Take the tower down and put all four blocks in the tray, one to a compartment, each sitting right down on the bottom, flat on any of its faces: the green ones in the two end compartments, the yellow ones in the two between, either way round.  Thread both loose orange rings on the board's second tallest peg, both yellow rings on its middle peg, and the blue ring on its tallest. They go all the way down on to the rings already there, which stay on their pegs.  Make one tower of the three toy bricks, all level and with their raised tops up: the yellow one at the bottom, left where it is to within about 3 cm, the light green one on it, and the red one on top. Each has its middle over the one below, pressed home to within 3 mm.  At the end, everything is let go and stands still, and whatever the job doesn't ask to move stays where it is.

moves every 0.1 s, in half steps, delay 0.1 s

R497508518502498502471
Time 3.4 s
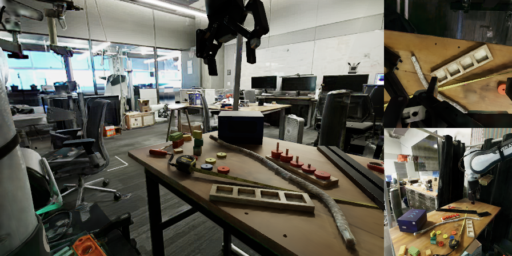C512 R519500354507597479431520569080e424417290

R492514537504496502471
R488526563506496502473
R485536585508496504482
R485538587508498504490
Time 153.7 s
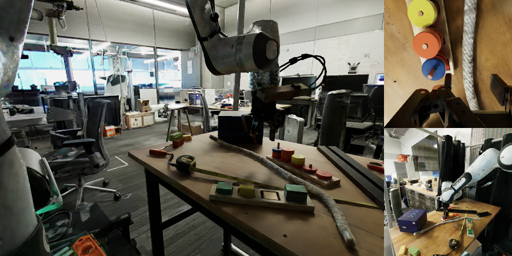C512 R557551412509599506402510484048e479431331

R433490526494518504500
R430490528494518504500
R430488528494520504500
R424488535492522506500
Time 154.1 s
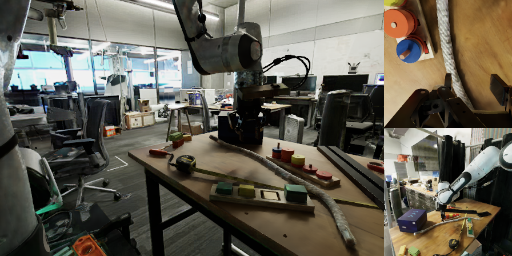C512 R546551419509599505401509492048e476430333

R435488526492518504500
R434488530494520504500
R434488532494520504500
R426488537494522504500
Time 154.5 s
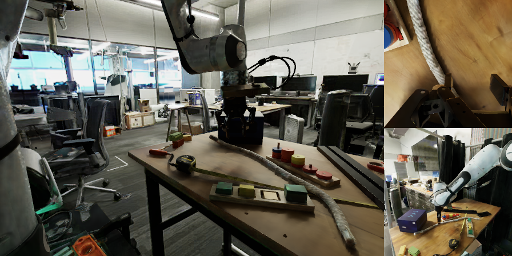C512 R536550426508600504400508500048e473430335

R440490528494518504500
R438488530494520504500
R436488534494520504500
R428488540492522504500
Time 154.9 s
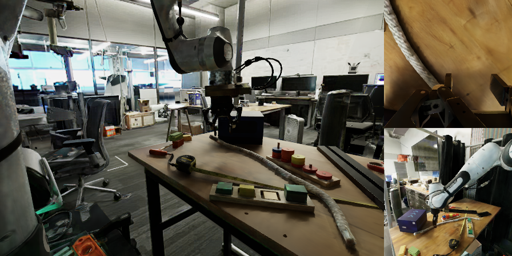C512 R526550432506600504401506508048e470430338

R442488534494518504500
R440486538494518504500
R440488540494520504500
R433488546494522504500
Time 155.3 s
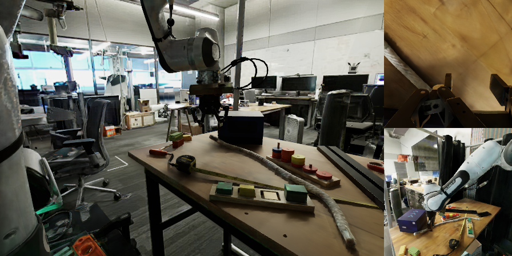C512 R516549438505600503401505516048e467430340

R444492539494520504500
R443494544494520504500
R441496548492520504500
R435498554492522504500
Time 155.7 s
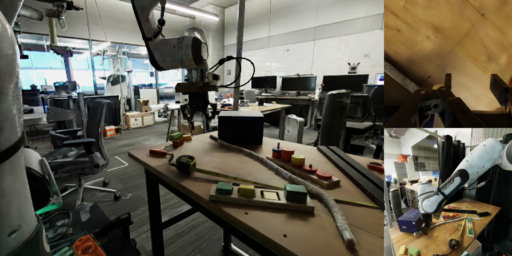C512 R506547445505600503403504524048e464430342

R447500547494518504500
R445504549494520504500
R443506550494522504500
R441506552494522506500
